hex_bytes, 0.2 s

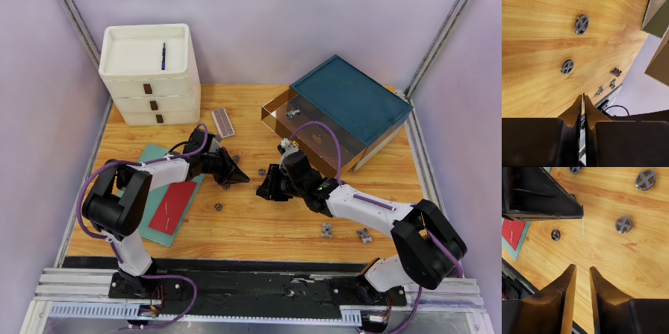R 25 858 422, -62 62 48, 78 56 27, 16. L -27 886 483, 73 64 25, 57 -77 29, 0. Camera 957, -1 86 51, 100 1 0

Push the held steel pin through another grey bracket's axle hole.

8037F37FE80E8037F8CE97C380E8167ED80F7F4FFF
